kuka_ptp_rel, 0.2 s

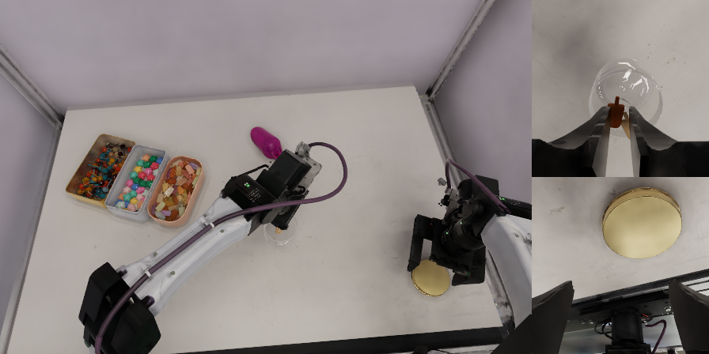R joints -20 87 59 -64 1 2, 198 -379 76, -2 0 -100, -40 -92 0, 89. L joints -48 124 110 -45 -3 -4, 347 -62 101, 34 -31 -89, -66 -75 0, 18. Camera 71 -19 826, 46 -2 -89, -8 -100 -2

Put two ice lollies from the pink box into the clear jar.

R: GRIP(89.6)
L: PTP_REL {A1 -0.33, A2 0.70, A3 -3.45, A4 4.05, A5 -0.16, A6 -0.30}
L: GRIP(0.0)
